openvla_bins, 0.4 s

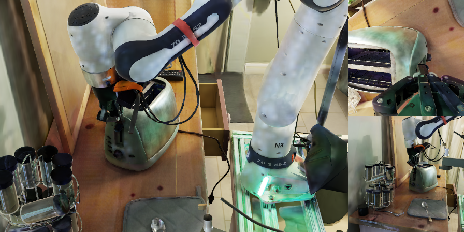R -143 10 1138, 11 63 77, -39 74 -55, 1. Camera 874, 0 -80 -60

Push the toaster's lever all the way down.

127 153 146 128 128 128 3
